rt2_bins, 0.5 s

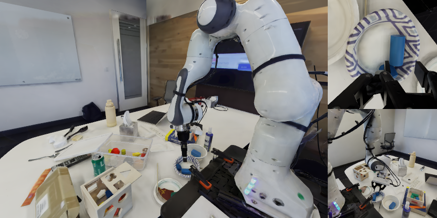R 334 -26 95, -28 9 -96, -60 76 25, 42. Camera -20 493 610, 68 -65 -34, -68 -73 3

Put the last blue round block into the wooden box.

0 117 130 102 129 126 124 135
